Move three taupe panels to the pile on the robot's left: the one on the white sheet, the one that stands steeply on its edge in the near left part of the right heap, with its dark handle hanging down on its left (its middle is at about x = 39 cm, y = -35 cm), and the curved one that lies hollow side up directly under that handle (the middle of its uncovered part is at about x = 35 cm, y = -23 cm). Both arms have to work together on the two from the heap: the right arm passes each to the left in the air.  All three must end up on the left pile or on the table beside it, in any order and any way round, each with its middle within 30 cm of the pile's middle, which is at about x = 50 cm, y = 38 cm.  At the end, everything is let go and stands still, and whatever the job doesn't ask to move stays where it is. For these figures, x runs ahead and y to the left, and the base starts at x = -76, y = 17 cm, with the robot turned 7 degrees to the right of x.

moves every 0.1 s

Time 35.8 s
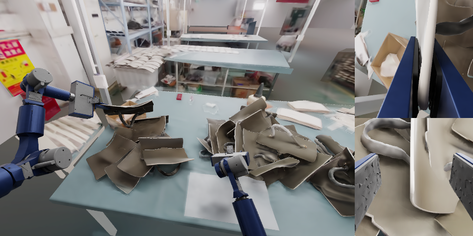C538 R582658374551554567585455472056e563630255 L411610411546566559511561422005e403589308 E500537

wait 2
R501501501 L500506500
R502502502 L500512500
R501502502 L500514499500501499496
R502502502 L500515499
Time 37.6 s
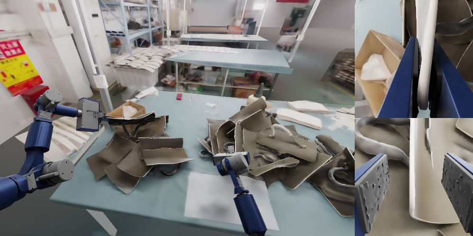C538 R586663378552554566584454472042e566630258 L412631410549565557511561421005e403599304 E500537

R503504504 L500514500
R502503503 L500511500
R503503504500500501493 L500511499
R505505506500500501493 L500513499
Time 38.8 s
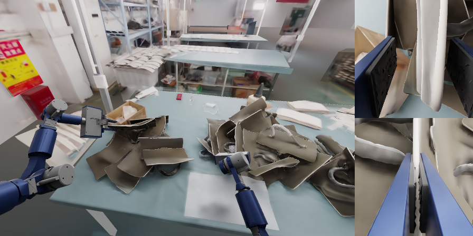C538 R589667382551555566585456471001e568630261 L412642410549565557512560421040e403602302 E500537

hold
R496497499502500503500 L499498498
R492493499504500506500 L497495496
R488490498505500508500 L494493493
R485488497506500510500 L492491492
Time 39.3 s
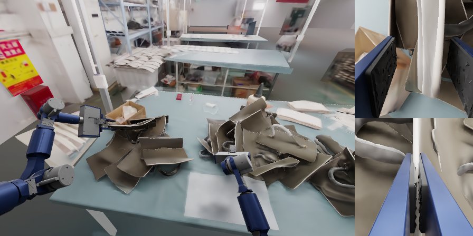C538 R587664381546556569588465469001e567631259 L411639408550565557511561421040e403602301 E500537

R485487497506500510500 L492490491
R486487497504500510500 L492489490
R486487498504500510500 L494488489500500500506
R485486498504500511500 L496487489500500500506
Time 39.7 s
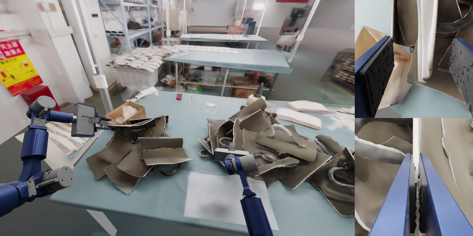C538 R580658380538557573592481467001e566631255 L408634404550565557512561421045e403604300 E500537

R485483497503499509500 L502487490501501500500
R486481495503498507500 L506487491503502501500
R486471490503494502500 L517482490505503503500
R485462485502491498500 L528477488506503504500
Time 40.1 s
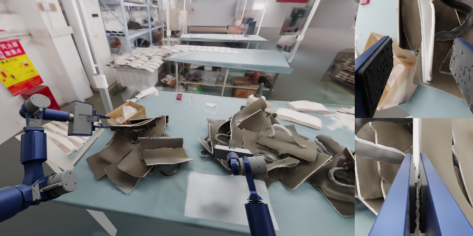C538 R574647377529556577596489473001e565632252 L412626399549563560507565425046e406607299 E500537

R484465487502489496500 L530479489506503503500
R484471490503488495500 L527483490505503502500
R487479493504487495500 L522485492504503502500
R489486496504485495500 L519487493504502502500
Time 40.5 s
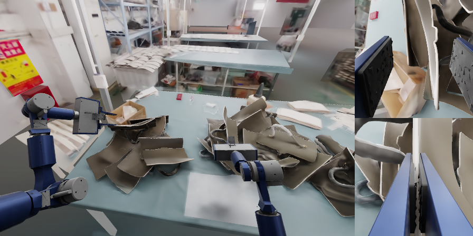C538 R567636373517551585598483491001e572634249 L423618396549561562502571430046e414610297 E500537

R490488496504484494500 L516488494503502502500
R490489496504485494500 L515490494502502502500
R489488497504485494500 L514490495503502501500
R488488497504485494500 L514490495503502501500
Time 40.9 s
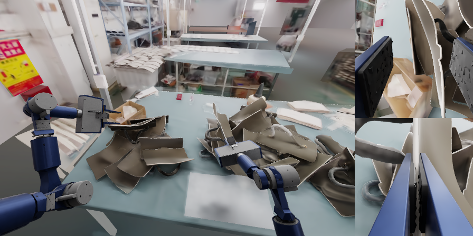C538 R562631371501545589596474513001e587637249 L429613393550559564498574433046e418611296 E500537

R488489497504484494500 L514490495503501502500
R489489498504484494500 L514490495503501502500
R488488498504485494500 L515490494503502501500
R489488497504485494500 L514490494503502501500
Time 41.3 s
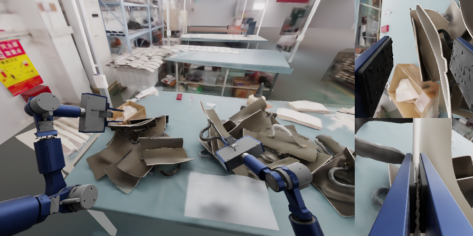C538 R557626370482541590587464533001e603636253 L436609391550557565495577437046e422611295 E500537

R489488497504484494500 L514490495503502502500
R489489497504484493500 L515490495503502502500
R489489497504485493500 L514490495503501501500
R489489497503485494500 L514490495502501501500
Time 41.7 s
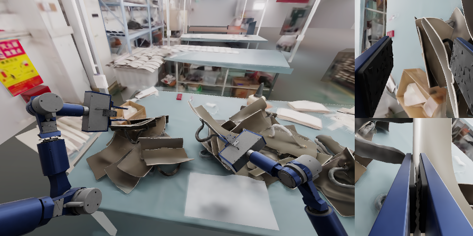C538 R552621369465538586573454550001e620631259 L442604388550555566491580440046e426612294 E500537

R488488497503485494500 L515489494503502502500
R489489496504485494500 L515488494503502502500
R489488497504485494500 L514490495503502502500
R489489497504484494500 L513491496503502501500
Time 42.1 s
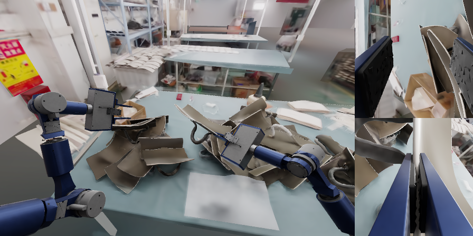C538 R546616367449537577555445563001e633622266 L448599386551554567487582444046e430611293 E500537

R490490497503486495500 L511493496502501501500
R493492498502489496500 L510493496502501501500
R494494498502492497500 L508495497
R496496499501495498500 L505497498
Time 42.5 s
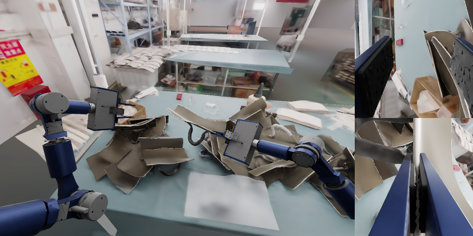C538 R543613367440538570541440568001e640615271 L452597385551553568486583446046e432611293 E500537

R498498500 L502498499
Le495502500
Le495502500
hold
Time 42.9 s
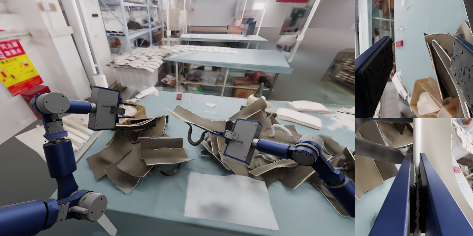C538 R543613367439538570540439569001e640614271 L453596384552553568486583446046e431611293 E500537

hold
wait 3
L502499501501500501500e498501500
L507497503502500502500e496501501
L513494505502499503500e494501502
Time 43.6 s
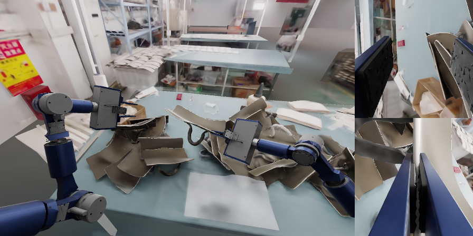C538 R543613367439538570540439568001e640614271 L454595385551552569485584447046e430612293 E500537

L520492506503499504500e491501503
L527492505504500504500e489502502
L534493503505500504500e488503502
L541495499506501505500e487503502
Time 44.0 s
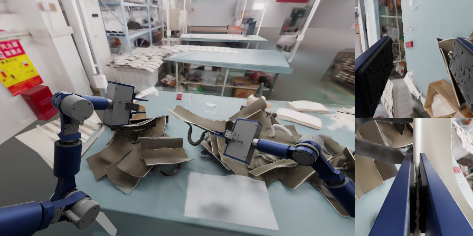C538 R543613367439538570540439568001e640614271 L469591387547550573480586454046e425612294 E500537

L546499494506503505500e486503502
L549503489506504504500e487503502
L550507484506505503500e488503501
L548512480505506502500e488503500
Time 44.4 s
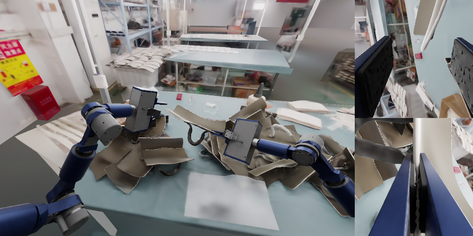C538 R543613367439538570540439568001e640614271 L490593381550546574473589463046e420613295 E500537

L543514478504506501500e490503500
L535515479503506501500e492502500
L526512482501505501500e495501500
L515508489e498500501
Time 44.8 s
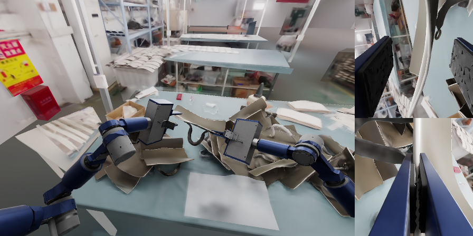C538 R543613367439538570540439568001e640614271 L504598372555544571469590468046e417614295 E500537

L505503496e499500500
hold
hold
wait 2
L503502505500500500496
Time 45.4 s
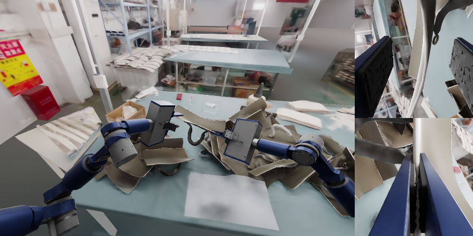C538 R543613367439538570540439568001e640614271 L505599372555544571469589468045e417614295 E500537

L505505509
L505505509
L504504507e509504495
L504503506501501500489e511505494
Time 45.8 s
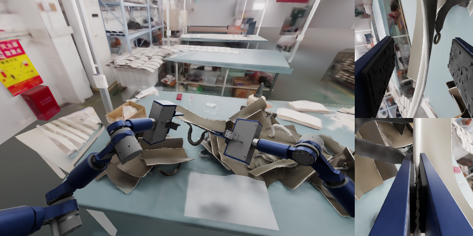C538 R543613367439538570540439568001e640614271 L507601376555544571469590468040e419614294 E500537

L504504506500500500489
L504503505
L503502505
L503502505
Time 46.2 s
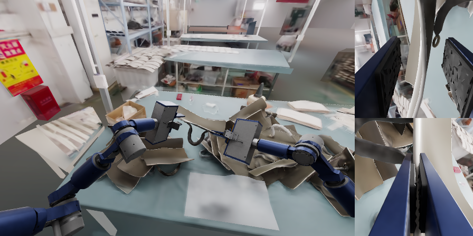C538 R543613367439538570540439568001e640614271 L508603378554545571469589468033e421615294 E500537

L503502504
L503502504e506503496
L502502504e507503496
L502501503
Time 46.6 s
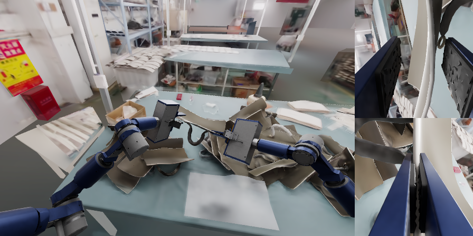C538 R543613367439538570540439568001e640614271 L509603380554544571469589468033e423615293 E500537

L502502502
L502502503
L502501503
L502502503
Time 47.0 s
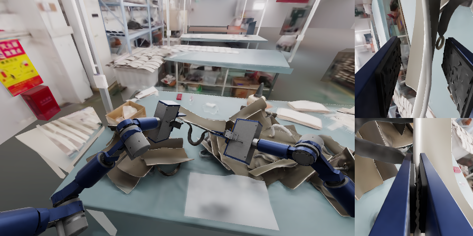C538 R543613367439538570540439568001e640614271 L510605381554545571469589468033e423615293 E500537

L502502503
L502502503
L502501503
L502501502500500500468
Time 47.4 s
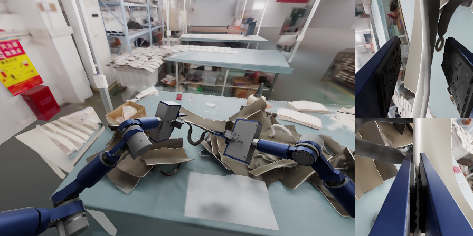C538 R543613367439538570540439568001e640614271 L510606382554545571469589468033e424615293 E500537

L502501502500500500468
L501501501500500500491
hold
hold
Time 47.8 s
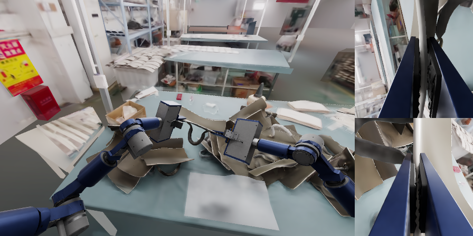C538 R543612367440538570541439568001e640614271 L511606383554545571469589467004e424614293 E500537

hold
R500500499500500500530
R500500500500500500530
R500500500500500501512
hold
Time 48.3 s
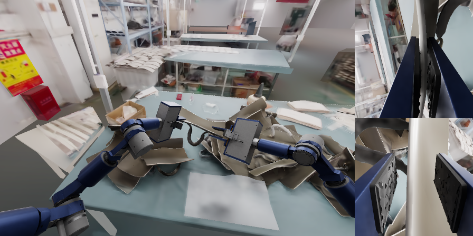C538 R542611367439537570540439568030e641614271 L511607383554546571468589467004e424614293 E500537

hold
hold
R505495495500500500509
R509490490500500500509
R513486485500500500518
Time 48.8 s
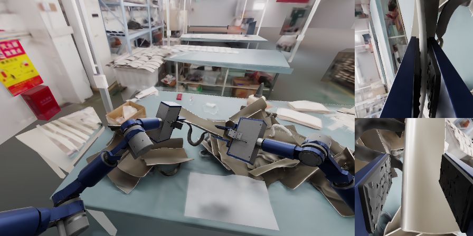C538 R545608364439537570541439568044e644611270 L511607383554546571468589467004e424614293 E500537

R517484481500500500515
R514486484500500500512
R511490488500500499508
R505495494
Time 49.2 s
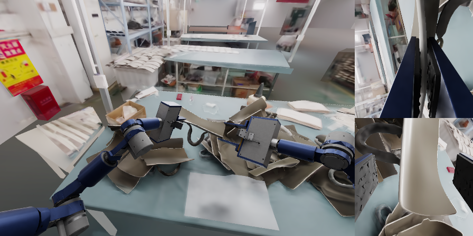C538 R550603358439537570541438568061e651606267 L511607383554546571468589467004e424615293 E500537

hold
hold
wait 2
L498502500499500498497e499504497
L490506500497498493497e498512488
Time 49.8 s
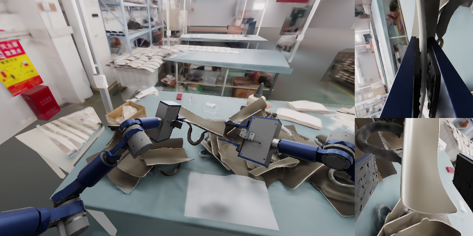C538 R550602358439537570540438568061e651606267 L510606383555544571471590467004e424616291 E500537

L478511500494495487497e498522477
L463520499491491483497e497531464
L447529499490487480497e497535453
L429539497489483479497e497536441
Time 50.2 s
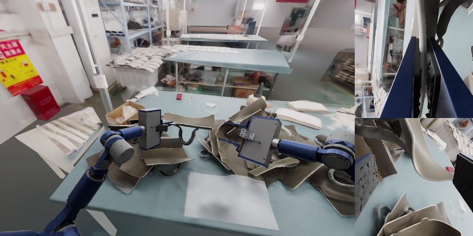C538 R550602358439537570540438568061e651606267 L491615383555538575502588453004e423628275 E500537

L410546492489478480497e497533433
L396551483491475483497e496527426
L387554471492474487497e497519423
L383552459493474492497e498511424
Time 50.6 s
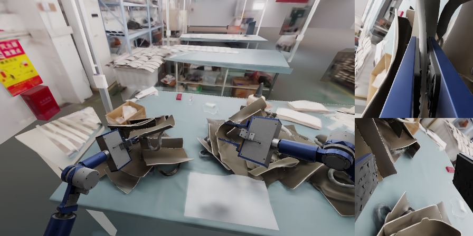C538 R550602358439537570540438568061e651606267 L451632377536536586538578451004e422638248 E500537

L387547449493475497497e498503428
L400534445495478501497e499497437
L418524448496482503497e499493447
L440515458497487504497e499493461
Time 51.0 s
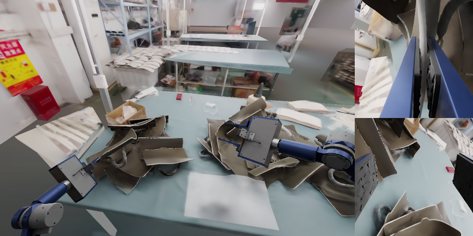C538 R550602358439537570540438568061e652606267 L408648355507543590554575461004e421638220 E500537

L466507474498493503497e500495478
L489503490e500498492
L499501498
hold
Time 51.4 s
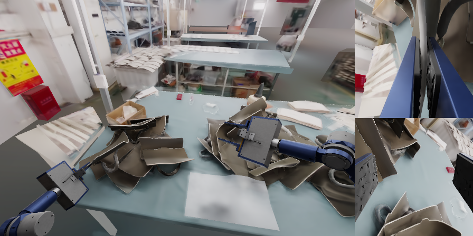C538 R550602358439537570540438568061e652606267 L399649349500544590554575463004e421637215 E500537

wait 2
L500506500
L500512500500500499497
L500514499
L500514499500499499497
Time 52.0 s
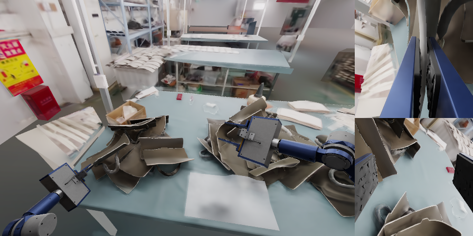C538 R550602358439537570540438568061e652606267 L399653349500544590555575463004e421636213 E500537

L500513499
L500513499
L500513499500500499497
L500514499
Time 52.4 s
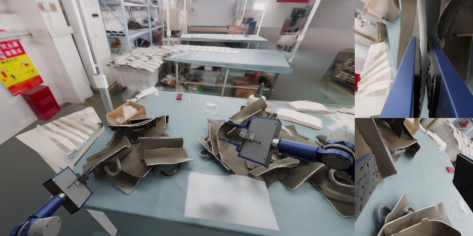C538 R550602358439537570540438568061e652606267 L399658349500543590556574464004e421636211 E500537

L500513499501499499497
L500512499
L500513499
L500513499
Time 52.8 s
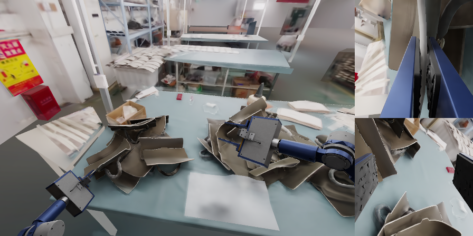C538 R550602358439537570540438568061e652606267 L399664349500542591557574465004e421635210 E500537

L500512499
L500506500500500500537
L500501500500500500537
L500500500500500500517
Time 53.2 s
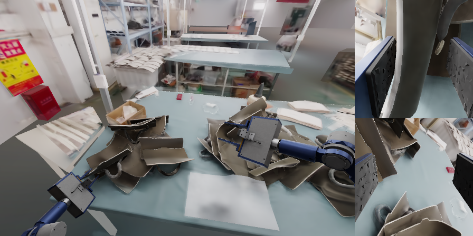C538 R550602358439537570540438568061e652606267 L399666348500542591557574465040e421635209 E500537

hold
hold
hold
L500496494
L500492487
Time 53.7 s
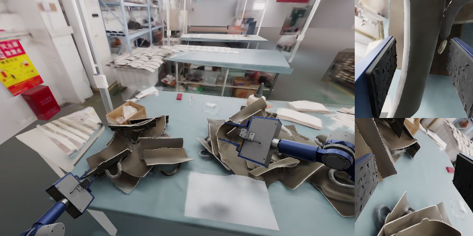C538 R550602358439537570540438568061e652606267 L399665347500542591557574466040e421634207 E500537

L500487480499500500505
L500483475500500500505
L499480477
L498478480
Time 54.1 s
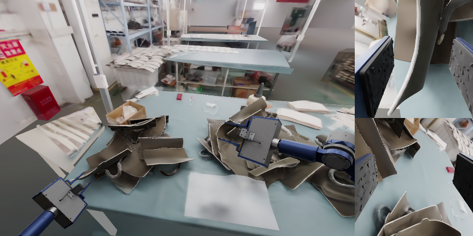C538 R550602358439537570540438568061e652606267 L399657337500542591557574466044e421631199 E500537

L497481488
L497484495
L499491499
hold
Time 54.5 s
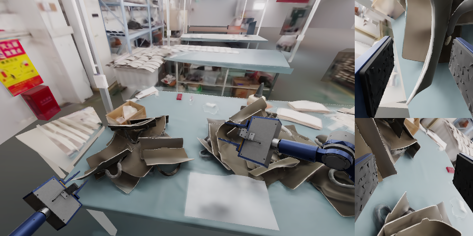C538 R550602358439537570540438568061e652606267 L398651335500542591557574466044e421630198 E500537

hold
hold
hold
hold
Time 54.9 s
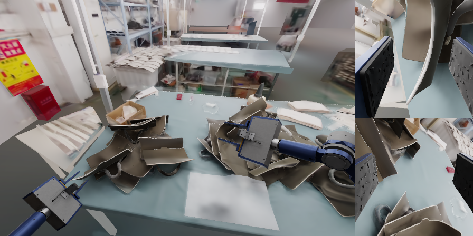C538 R550602358439537570540438568061e652606267 L398651335500542591557574466044e421630198 E500537

hold
hold
hold
hold
